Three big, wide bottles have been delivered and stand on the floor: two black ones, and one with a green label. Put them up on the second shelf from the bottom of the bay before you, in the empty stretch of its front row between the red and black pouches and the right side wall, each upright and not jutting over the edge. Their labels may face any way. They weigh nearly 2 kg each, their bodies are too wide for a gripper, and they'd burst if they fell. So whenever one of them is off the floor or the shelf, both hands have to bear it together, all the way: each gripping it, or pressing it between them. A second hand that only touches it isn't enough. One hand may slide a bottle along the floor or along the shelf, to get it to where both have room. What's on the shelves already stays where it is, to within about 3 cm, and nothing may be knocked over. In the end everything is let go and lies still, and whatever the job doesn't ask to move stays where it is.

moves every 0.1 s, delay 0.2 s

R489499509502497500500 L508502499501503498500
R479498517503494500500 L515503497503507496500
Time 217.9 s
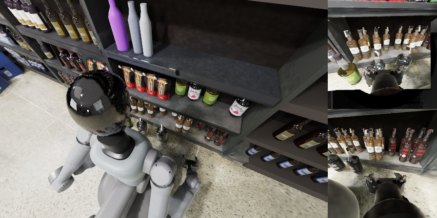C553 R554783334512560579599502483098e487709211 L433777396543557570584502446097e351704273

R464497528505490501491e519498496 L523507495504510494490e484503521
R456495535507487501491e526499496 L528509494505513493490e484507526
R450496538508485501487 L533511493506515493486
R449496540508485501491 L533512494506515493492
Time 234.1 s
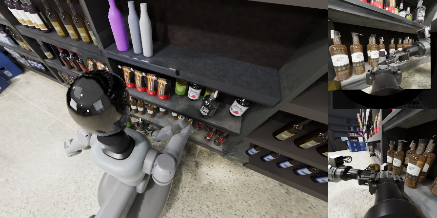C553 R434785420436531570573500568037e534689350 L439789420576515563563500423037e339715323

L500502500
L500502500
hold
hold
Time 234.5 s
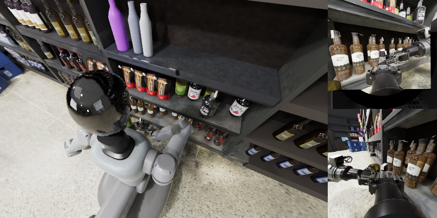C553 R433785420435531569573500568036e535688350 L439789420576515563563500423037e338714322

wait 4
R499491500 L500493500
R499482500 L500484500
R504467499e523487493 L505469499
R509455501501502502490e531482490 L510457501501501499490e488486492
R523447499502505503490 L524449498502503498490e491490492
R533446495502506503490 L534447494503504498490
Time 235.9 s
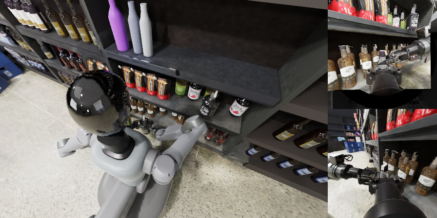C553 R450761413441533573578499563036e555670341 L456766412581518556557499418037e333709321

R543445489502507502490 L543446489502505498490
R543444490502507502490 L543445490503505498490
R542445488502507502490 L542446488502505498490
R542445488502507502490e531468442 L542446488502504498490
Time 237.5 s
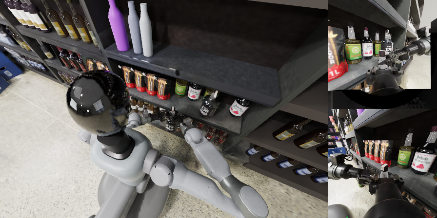C553 R513693389463535586592500540036e577654243 L519698386593520531532497405037e372729353

R535437486504504502490 L534438489504503497490e553452572
R534438487504504501490e492512492 L534438490503502497490
R529441490504504500490e498488492 L529441493502501496490
R524445492504503499490 L524445496502501497490e540456534
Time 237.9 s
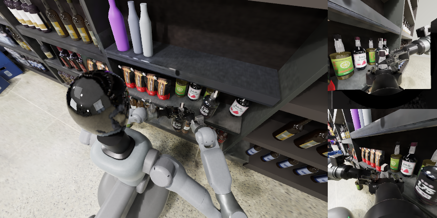C553 R529670382468534588594502534036e568671231 L534675378595519525526499403037e391710387

R515453497503501498490 L515453501502501497490e526458528
R509457500503500498490 L509457504502500496490
R503472501503500499490 L504472505501499497490
R501481501503500499490 L501481505501498497490e504489506
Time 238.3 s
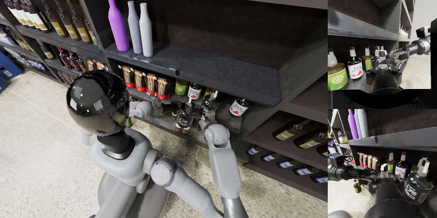C553 R536657380470533589595502531036e568664228 L541662376596519523523500403037e404698398

R499490501 L499489505501498498490e499492505
R499491501 L499490505501499498490
R499491500 L499490505
R499491500 L500490504501499497490
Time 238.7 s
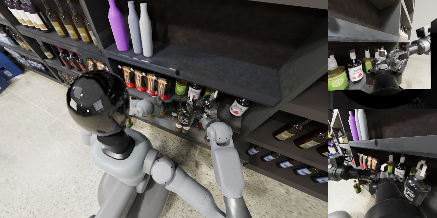C553 R537653380471533590595501531036e569660229 L542659376596518523523500403037e406695400

R500492500 L500492504
R499495500 L499494504
R499496500 L499496504
R499497500 L499496504
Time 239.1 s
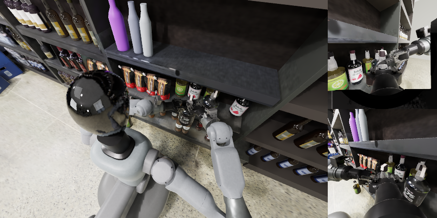C553 R537652380471532590595500531036e569660229 L542657376596517523523500403037e406694400

R504497509 L503497512
R508498518 L508497521
R513500530 L513499532e488477512
R516501536 L515500538e486471514
R517502540 L517501543
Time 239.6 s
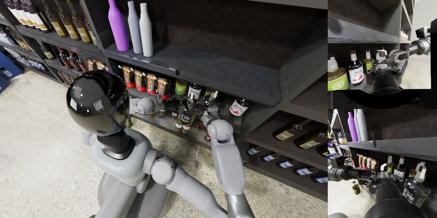C553 R539652385471532590595500531036e571658233 L544657381596516523523500403037e404693401

R519502541 L518502544
R519502541 L518501544e496477509
R518501540 L517500543e496472510
R515500533 L514500536
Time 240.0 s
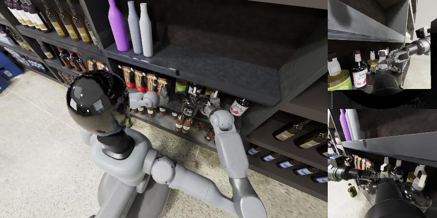C553 R546654402470532590595500531036e578653246 L552659398596516523523500403037e400684405

R512500527 L512500530
R509503519 L508502522e499485505
R507504514 L506503517e497483505
R503508508 L502507510
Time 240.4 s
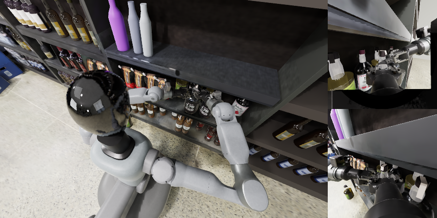C553 R551655413471532590595500531036e582650256 L557661409596516523524500403037e400678407

R502510504 L501509507
R501505502 L500504504
R501504500 L500503503
R500504500 L500503502
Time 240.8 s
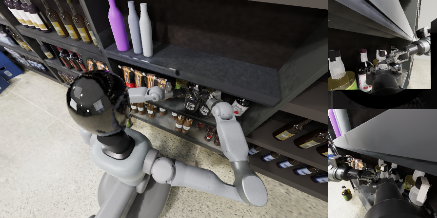C553 R552657415470531590595500531036e582649258 L558663411596516524524501403037e399675408

R500504500 L499503502
R500504500 L499503502
R500504500 L500503502
R500504500 L500503502
R500504500 L499503502
R500503500 L499503502
R500503500 L499503502
R500503500 L500503501
R500503499 L500503501
R500503499 L500502501
R500503500 L500502501
R500503500 L500502501
R500503499500500500524 L500502501500499501522
R500502499500500500524 L500502501500499501522
R500502499500500500521 L500502501500500501519
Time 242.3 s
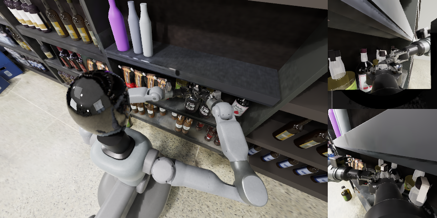C553 R552657415470531591595500531037e582649258 L558663411596515524524500403037e399676408

R501498500500500500506 L500501496499501500506
R502497500 L500500495
R502497500 L500500496
R502497501 L501500496
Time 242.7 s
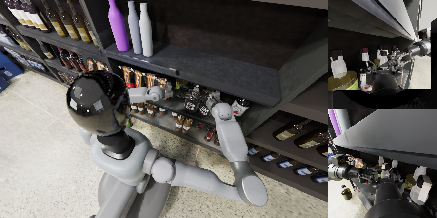C553 R552659415470532590595500532058e582650257 L558663413596516525525500403057e399676408

R506492488 L487497495
R511488475 L473494493
R509493456 L459498482
R503501444 L455504468
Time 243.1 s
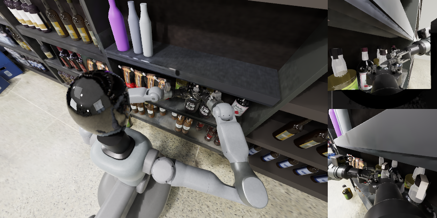C553 R554657410470532590595500532058e580651252 L552663412596516525525500403057e393676407

R491515441 L456517454e460507491
R483523445 L459523450e464509489
R474531456500499500500 L456534457500501502500
R472534467500498501500 L451536466499501503500
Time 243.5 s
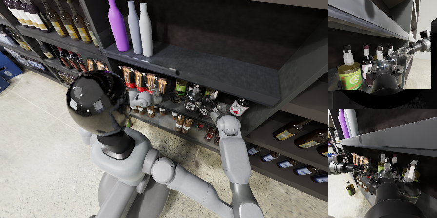C553 R553660391470531590595499531058e573656236 L537668401595516526526500403057e379678404

R469535483499496501500 L447536483498499503507
R469534494499496501500 L446538492498499504507
R468534503500496500500 L446538500498499505508
R467534506499496500500 L445538504498498505500e438483456
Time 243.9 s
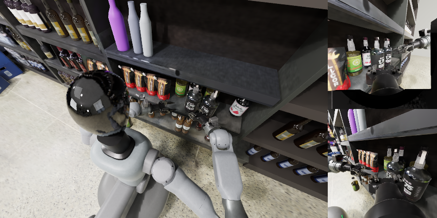C553 R542672381467531589594499534058e565660224 L517683391594520526527500404061e359679395

R466535507499495501500 L445538506498498504505e443477453
R466534507499494501500 L445538506498498504500
R467535507498495501500 L445539507498498505505
R466533508499495500500 L445540506498498506500
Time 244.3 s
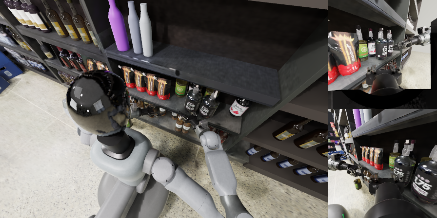C553 R530684383463530588592499539058e568658227 L494699393592527528529499404067e335670378

R465534507499495500500 L445540508498498506505
R465534507499495500500 L444541510498497505500
R465534507499494501500 L443542511498497505505
R465534507499494501500 L443543510498497506500
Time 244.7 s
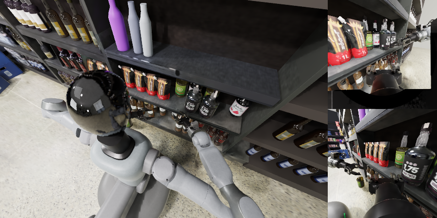C553 R519697387458530586590499544058e574655237 L472714395590534529531498405073e322654362

R468535507499495500500 L443542511498497506505
R467534507499495500500 L443542510498498506500
R467534507499495500500 L442542511498498506505e502479497
R467534507499495500500 L441542511498497506500e504484502
